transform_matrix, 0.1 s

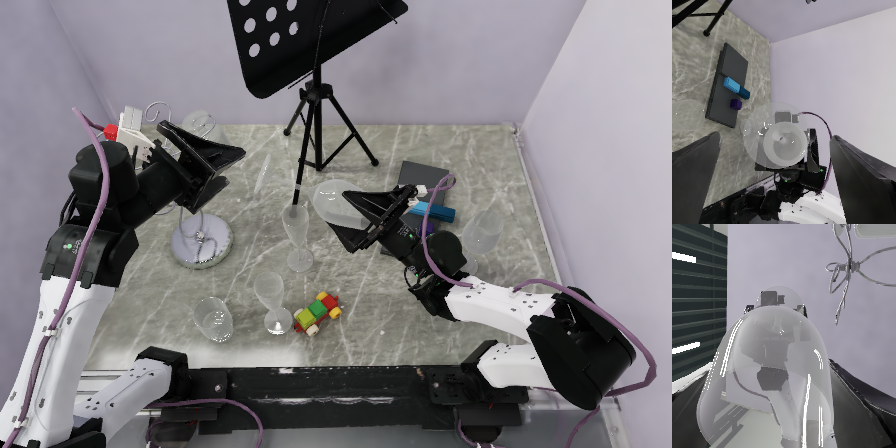R 242 -26 333, 61 72 34, 7 38 -92, 76. L 260 162 417, 82 -53 -22, -6 -46 89, 89. Camera -180 5 966, 52 -3 -85, -2 -100 2
right matrix: 0.790 0.066 0.609 0.242 -0.585 0.378 0.718 -0.026 -0.183 -0.924 0.337 0.333; gripper: 0.076
left matrix: 0.570 -0.057 0.819 0.260 0.713 -0.460 -0.529 0.162 0.407 0.886 -0.222 0.417; gripper: 0.089

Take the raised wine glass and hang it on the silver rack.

right matrix: 0.790 0.067 0.609 0.242 -0.585 0.378 0.717 -0.026 -0.182 -0.923 0.338 0.334; gripper: 0.056
left matrix: 0.649 -0.053 0.759 0.260 0.689 -0.384 -0.615 0.148 0.324 0.922 -0.212 0.408; gripper: 0.090
